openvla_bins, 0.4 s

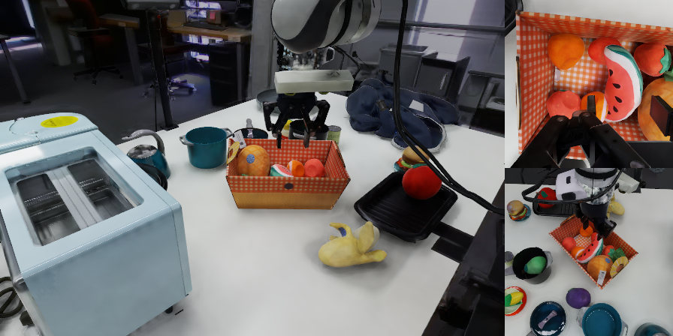R 89 -55 699, -1 86 52, -100 4 -8, 58. Camera 454, 0 -86 -52

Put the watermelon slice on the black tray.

119 135 133 128 128 128 168
